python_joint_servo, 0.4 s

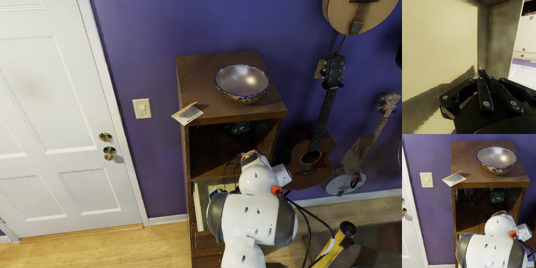R joints 0 18 -22 -124 55 107 -55, 498 -12 140, 1 76 -65, 0 65 76, 3. Camera -172 119 1278, 70 -5 -71, -7 -100 0
arm.servo_j([0.006, 0.321, -0.389, -2.171, 0.957, 1.860, -0.955])
arm.gripper.move(0.003)

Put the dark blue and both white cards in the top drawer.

arm.servo_j([0.009, 0.316, -0.392, -2.176, 0.950, 1.861, -0.949])
arm.gripper.move(0.048)
